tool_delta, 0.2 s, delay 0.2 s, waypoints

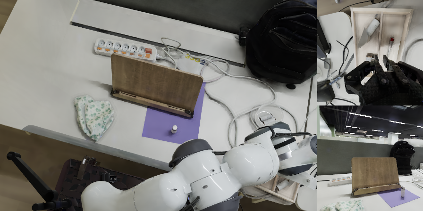R 545 1231 127, 11 99 -5, -90 12 41, 21. Camera 1322, 0 96 30, 100 0 0

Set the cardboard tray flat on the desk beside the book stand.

R503501555499500500500
